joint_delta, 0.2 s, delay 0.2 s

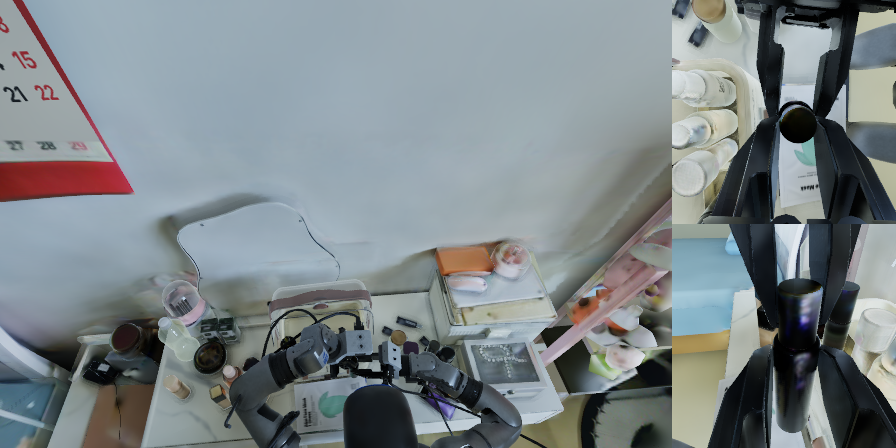R joints -40 -58 30 -31 64 16 29, 227 19 228, 12 98 -14, 99 -12 0, 23. L joints -119 61 -64 -16 -64 75 -57, 228 27 258, -1 -46 -89, -100 2 0, 18. Camera -64 76 1107, 65 -4 -76, -7 -100 -1

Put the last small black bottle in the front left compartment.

R499504503502496499499477 L500500500500501500500513
